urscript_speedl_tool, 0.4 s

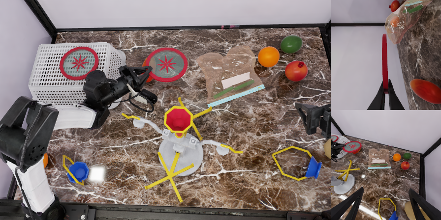R 316 557 261, -24 58 78, 96 0 29, 94. L -106 709 466, 80 8 60, -5 100 -7, 7. Camera 850, -7 91 41, 100 7 0

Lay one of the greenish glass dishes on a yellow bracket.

speedl(in_tool([0.000, 0.000, 0.000, 0.00, 0.00, 0.00]), a=5) # right
rq_move(0) # right
speedl(in_tool([0.194, 0.032, -0.003, 0.00, 1.09, -0.05]), a=5) # left
rq_move(255) # left
